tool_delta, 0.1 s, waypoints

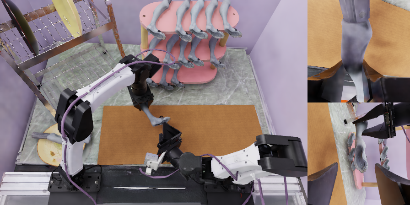R 55 792 347, -64 10 76, 14 -96 24, 67. L -23 804 466, 3 99 15, 94 -8 33, 29. Camera 944, 2 86 52, 100 -3 0

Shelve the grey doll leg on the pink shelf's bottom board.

R501501501500501501499 L499501504501500501471
